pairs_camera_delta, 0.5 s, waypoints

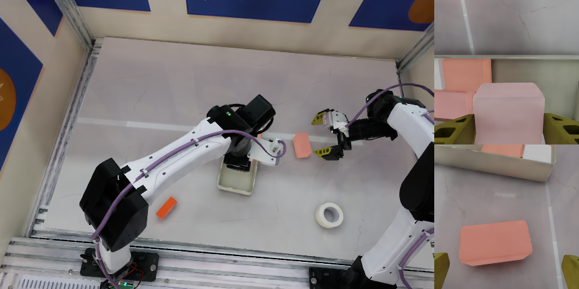R 297 -21 808, -80 16 58, 5 -94 33, 87. L 76 25 740, 24 25 94, -22 96 -20, 52. Camera 802, 1 -39 -92

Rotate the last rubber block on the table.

R: position x=-5 y=+10 z=+6 rotation rx=-3.6 ry=-5.5 rz=+1.0 grip=+1 | L: position x=+10 y=+8 z=+15 rotation rx=+0.0 ry=+0.0 rz=-0.7 grip=-13
